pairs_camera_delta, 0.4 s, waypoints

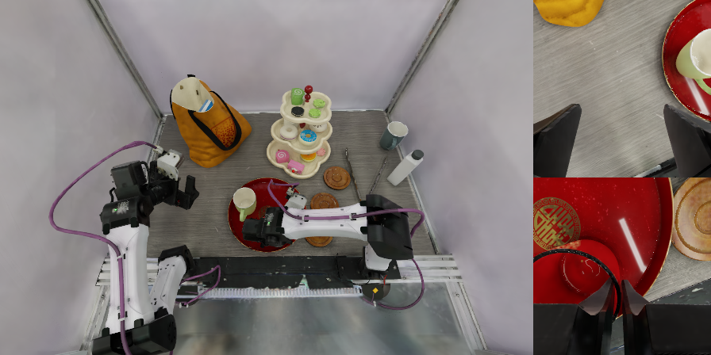R 60 178 786, 24 -5 97, 91 36 -21, 6. L -258 31 719, 34 -33 88, 91 36 -21, 85. Camera 854, -2 -50 -87

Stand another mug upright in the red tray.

R: position x=+5 y=+1 z=-1 rotation rx=-0.2 ry=+1.0 rz=-0.5 grip=-6 | L: rotation rx=-0.1 ry=+0.0 rz=+0.0 grip=+1
